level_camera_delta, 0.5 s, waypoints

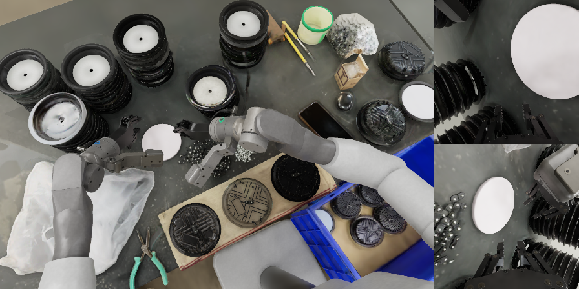R -104 698 274, -72 65 25, -63 -76 16, 20. L -237 737 311, 22 67 71, -19 74 -64, 31. Camera 790, -1 95 32, 100 1 0

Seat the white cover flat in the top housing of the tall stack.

R487533488495503500501 L500500500500500500501
